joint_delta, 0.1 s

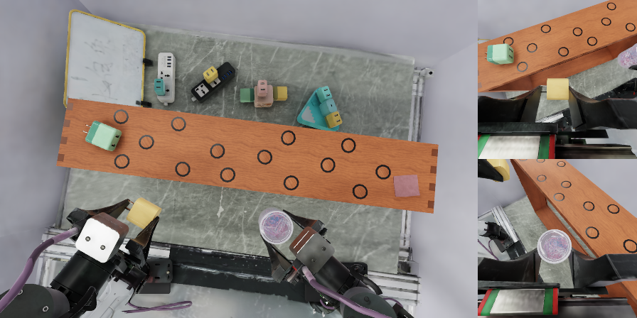R joints 49 61 78 -41 -1 0, 207 -67 362, 60 69 -40, 76 -65 0, 58. L joints -31 64 98 -66 -3 -1, 232 177 398, 76 -39 -52, -47 -89 -1, 58. Camera 298 8 853, 7 -1 -100, 2 -100 1

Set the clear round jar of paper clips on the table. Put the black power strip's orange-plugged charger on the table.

R507439314679502500485 L506414298664525508470
